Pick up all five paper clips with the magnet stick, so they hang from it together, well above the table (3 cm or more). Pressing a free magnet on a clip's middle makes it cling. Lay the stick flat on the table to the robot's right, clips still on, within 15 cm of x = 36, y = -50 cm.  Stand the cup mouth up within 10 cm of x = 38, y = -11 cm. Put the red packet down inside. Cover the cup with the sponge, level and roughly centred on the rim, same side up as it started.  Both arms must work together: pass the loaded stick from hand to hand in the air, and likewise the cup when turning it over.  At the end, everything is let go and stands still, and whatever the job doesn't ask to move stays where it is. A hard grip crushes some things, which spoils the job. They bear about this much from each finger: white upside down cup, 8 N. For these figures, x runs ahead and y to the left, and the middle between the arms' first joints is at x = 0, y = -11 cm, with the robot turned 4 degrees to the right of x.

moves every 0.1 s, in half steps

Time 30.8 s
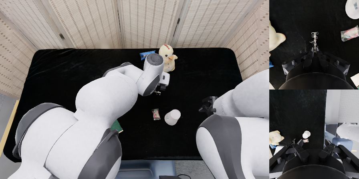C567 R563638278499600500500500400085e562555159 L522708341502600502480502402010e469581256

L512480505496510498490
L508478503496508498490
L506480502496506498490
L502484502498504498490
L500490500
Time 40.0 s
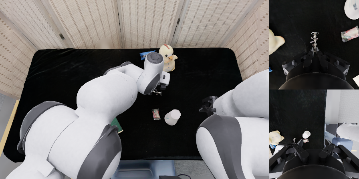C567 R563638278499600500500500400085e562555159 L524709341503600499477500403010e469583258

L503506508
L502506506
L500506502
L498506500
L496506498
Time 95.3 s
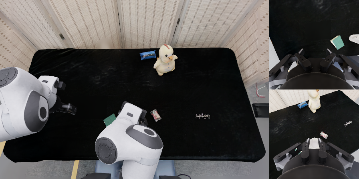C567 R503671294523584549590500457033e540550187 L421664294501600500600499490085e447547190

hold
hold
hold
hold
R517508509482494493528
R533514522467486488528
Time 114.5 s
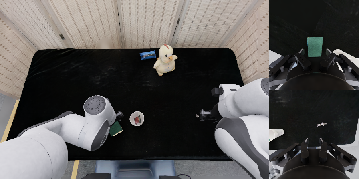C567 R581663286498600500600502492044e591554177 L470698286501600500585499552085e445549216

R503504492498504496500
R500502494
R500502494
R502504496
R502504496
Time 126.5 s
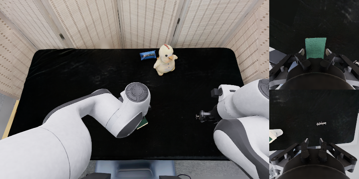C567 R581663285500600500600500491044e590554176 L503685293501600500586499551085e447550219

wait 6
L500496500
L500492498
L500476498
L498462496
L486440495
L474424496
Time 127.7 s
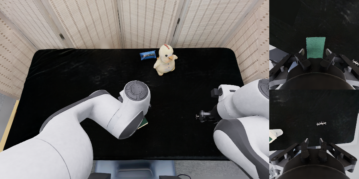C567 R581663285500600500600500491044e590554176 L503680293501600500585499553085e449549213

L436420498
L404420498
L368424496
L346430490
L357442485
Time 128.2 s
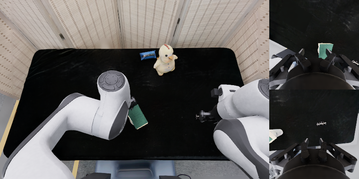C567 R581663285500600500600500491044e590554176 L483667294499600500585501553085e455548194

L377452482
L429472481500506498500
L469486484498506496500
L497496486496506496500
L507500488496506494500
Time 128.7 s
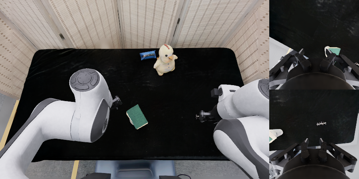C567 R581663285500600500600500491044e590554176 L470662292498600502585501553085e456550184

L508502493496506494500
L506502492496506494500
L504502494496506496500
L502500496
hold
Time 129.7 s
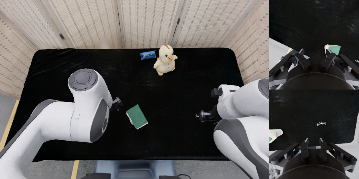C567 R581663285500600500600500491044e590554176 L471662291500600500586500550085e456550184

hold
hold
hold
hold
hold
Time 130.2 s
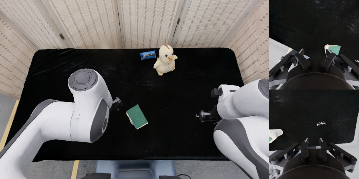C567 R581663285500600500600500491044e590554176 L471662291500600500586500550085e456550184

hold
hold
hold
hold
hold
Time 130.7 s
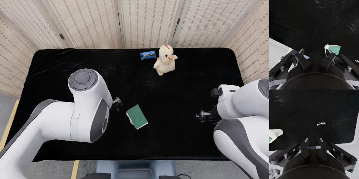C567 R581663285500600500600500491044e590554176 L471662291500600500586500550085e456550184

done
